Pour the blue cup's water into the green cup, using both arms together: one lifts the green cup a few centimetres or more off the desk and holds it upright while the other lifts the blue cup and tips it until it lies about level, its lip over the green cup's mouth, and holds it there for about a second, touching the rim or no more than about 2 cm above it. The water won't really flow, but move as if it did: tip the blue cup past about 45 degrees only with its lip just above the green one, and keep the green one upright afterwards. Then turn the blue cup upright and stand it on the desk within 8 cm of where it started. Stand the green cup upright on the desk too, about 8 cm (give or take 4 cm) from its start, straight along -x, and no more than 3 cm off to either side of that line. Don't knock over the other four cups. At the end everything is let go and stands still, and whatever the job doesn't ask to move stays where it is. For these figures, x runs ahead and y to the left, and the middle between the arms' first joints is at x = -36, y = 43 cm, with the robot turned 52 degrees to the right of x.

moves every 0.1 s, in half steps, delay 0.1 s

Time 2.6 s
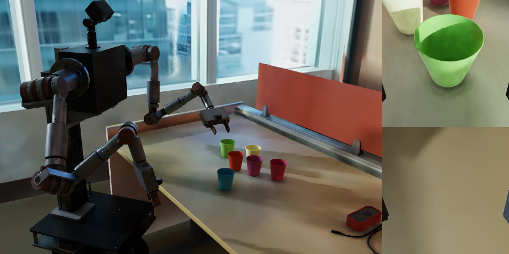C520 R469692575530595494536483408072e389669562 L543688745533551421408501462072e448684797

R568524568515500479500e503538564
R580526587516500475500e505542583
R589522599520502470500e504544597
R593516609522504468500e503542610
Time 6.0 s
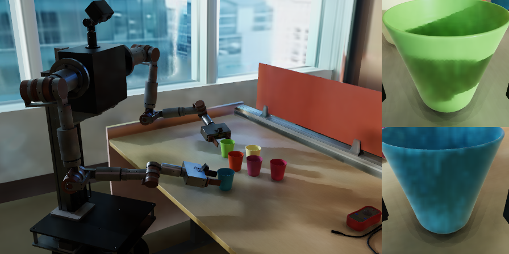C520 R532703639595526515516501401072e386684613 L545702736537527411408501462072e441686810

R514512503 L505512489e511500523
R512510503 L500514490
R510508502 L502510490
R508508502 L502508490
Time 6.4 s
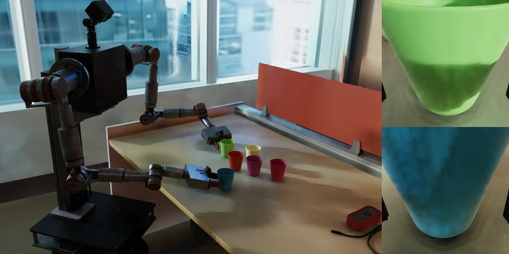C520 R534705640595526515516500401072e389684611 L547705734537527411408501462072e442686812

R508508502 L502506492e509500513
R510508502 L504506493e510500517
R508506500 L501508494
R506504501 L501506494
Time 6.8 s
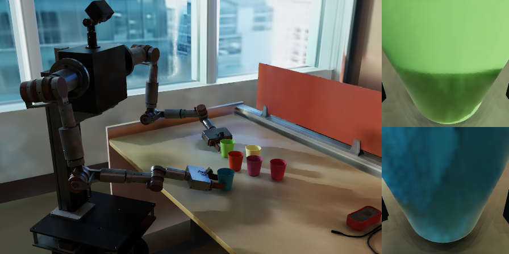C520 R536707640595526515516500401072e391683610 L547706732537527411408501462072e444686813

R506504501 L502506492
R506504501 L502504492
R506502501 L501504494e509500514
R506502501 L501504496e510500517
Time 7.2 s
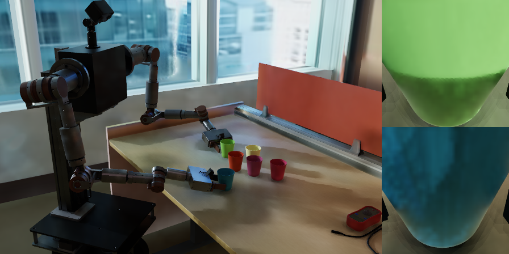C520 R537708641595526515516500401072e392682610 L548707731537526411408501462072e444686813

R504502501 L501504496
R504502501
R504502501 L501502496
R504502501 L501502496
